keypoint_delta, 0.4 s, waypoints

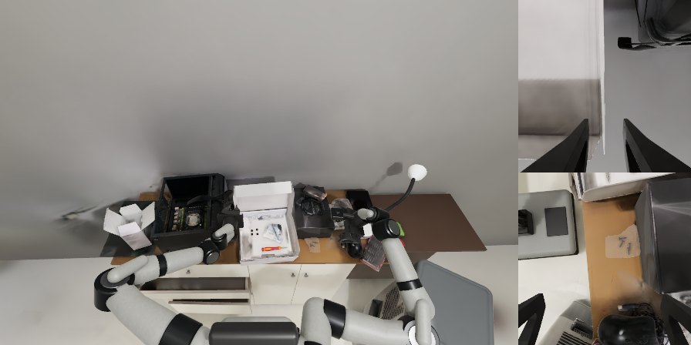R 298 884 464, -46 89 4, 10 0 100, 89. L -138 856 566, 1 31 95, -100 -1 1, 26. Camera 1127, -2 75 66, 100 3 0

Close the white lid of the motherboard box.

R500500500499500496500500504 L502497534505502499496501499
